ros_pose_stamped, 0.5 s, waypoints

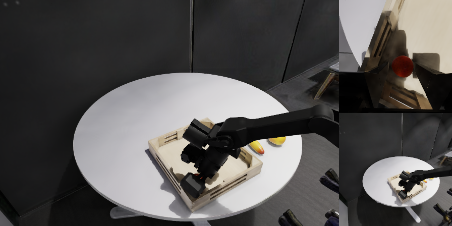R 531 240 26, 28 18 -94, 29 -95 -9, 55. Camera 215 545 600, 68 -46 -57, -58 -81 -4
pose: {position: {x: 0.5313, y: 0.2400, z: 0.0263}, orientation: {x: -0.976, y: -0.139, z: -0.154, w: 0.068}}
gripper: {position: 0.0552}

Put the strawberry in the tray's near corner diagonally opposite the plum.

pose: {position: {x: 0.5125, y: 0.2249, z: 0.1149}, orientation: {x: -0.976, y: -0.138, z: -0.154, w: 0.066}}
gripper: {position: 0.0856}
